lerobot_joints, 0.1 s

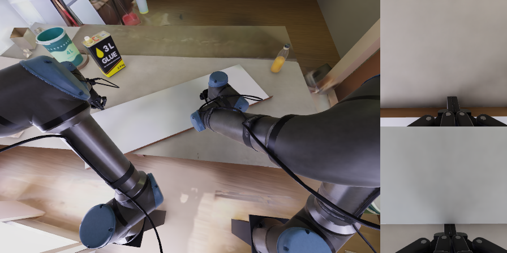R joints -52 -116 -107 -49 91 9, 526 -51 22, -1 -1 -100, 48 -88 0, 1. L joints -48 -124 -93 -54 91 13, 568 638 21, 0 0 -100, 48 -88 0, 1. Camera 72 -6 758, 49 9 -87, 10 -99 -5
{"right_j1.pos": -52.0, "right_j2.pos": -115.8, "right_j3.pos": -106.8, "right_j4.pos": -49.1, "right_j5.pos": 91.2, "right_j6.pos": 9.2, "right_grip.pos": 1, "left_j1.pos": -47.7, "left_j2.pos": -124.3, "left_j3.pos": -92.7, "left_j4.pos": -54.1, "left_j5.pos": 91.3, "left_j6.pos": 13.5, "left_grip.pos": 1}

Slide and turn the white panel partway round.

{"right_j1.pos": -53.0, "right_j2.pos": -117.3, "right_j3.pos": -104.4, "right_j4.pos": -49.6, "right_j5.pos": 90.9, "right_j6.pos": 6.6, "right_grip.pos": 0, "left_j1.pos": -47.4, "left_j2.pos": -123.4, "left_j3.pos": -94.1, "left_j4.pos": -53.7, "left_j5.pos": 91.3, "left_j6.pos": 11.8, "left_grip.pos": 0}
